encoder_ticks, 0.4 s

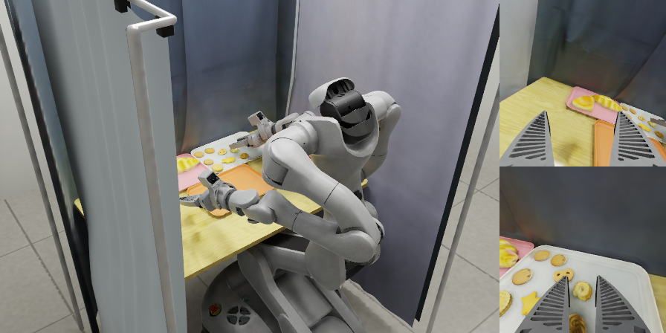R joints -68 -9 -3 -115 1 -59 14, 660 -164 45, 80 22 -55, 27 -96 0, 49. L joints 140 -18 -10 -168 -17 31 -11, 360 264 184, 94 1 -34, 12 -94 31, 119. Camera -851 1013 1235, 64 -53 -56, -64 -77 0
1280,1950,2010,742,2064,1371,2202,49,3644,1848,1936,132,1852,2403,1918,119

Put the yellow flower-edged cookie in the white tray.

1177,1952,2033,613,2070,1391,2202,88,3644,1848,1936,132,1852,2403,1918,119
